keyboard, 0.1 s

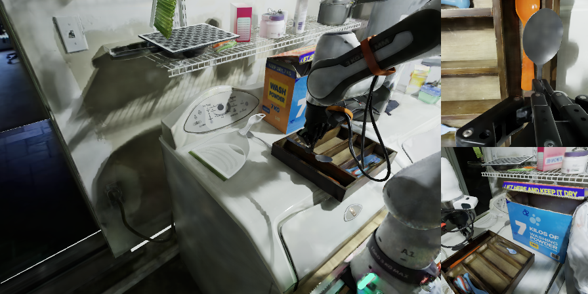R 283 478 650, 1 100 0, -83 1 -55, 5. Camera 569, 0 59 81, 100 0 0

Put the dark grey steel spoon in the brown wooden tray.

> s1 x5
